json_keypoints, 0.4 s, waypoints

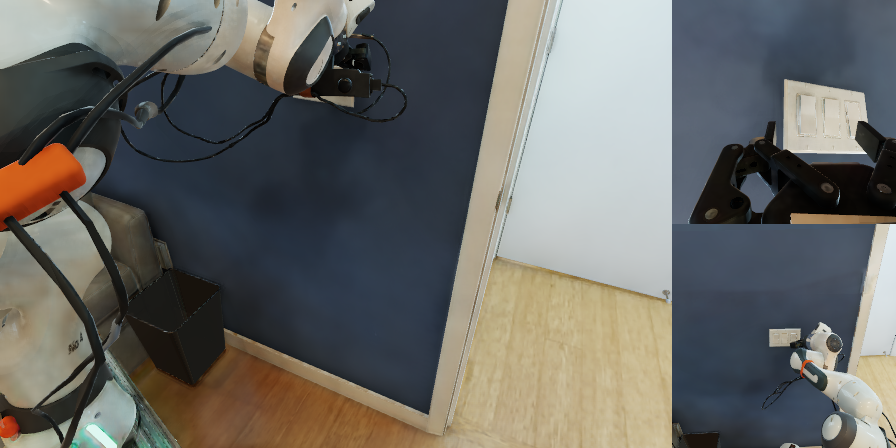R 632 60 431, 66 49 -57, -60 80 0, 85. Camera 21 -540 636, 59 58 -55, 70 -72 -1
{"arm": {"points": [553.4, 1.8, 499.6, 663.7, 18.1, 430.9, 601.0, 102.5, 430.7]}}

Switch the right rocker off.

{"arm": {"points": [574.7, 27.7, 462.3, 666.4, 69.4, 393.6, 640.1, 104.3, 393.5]}}
